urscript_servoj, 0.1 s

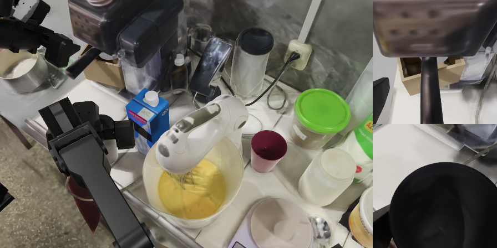R joints 71 138 129 -38 21 20, 263 208 146, 55 48 -68, 67 -74 1, 74. L joints 0 69 73 -45 -1 0, 346 365 290, 77 2 -64, 2 -100 -1, 86. Camera 47 -211 789, 46 33 -82, 59 -81 0
servoj([1.2340, 2.4067, 2.2472, -0.6586, 0.3691, 0.3548]) # right
rq_move(35) # right
servoj([0.0065, 1.1962, 1.2823, -0.7843, -0.0154, -0.0001]) # left
rq_move(0) # left

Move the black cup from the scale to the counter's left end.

servoj([1.2317, 2.4119, 2.2498, -0.6483, 0.3651, 0.3501]) # right
rq_move(84) # right
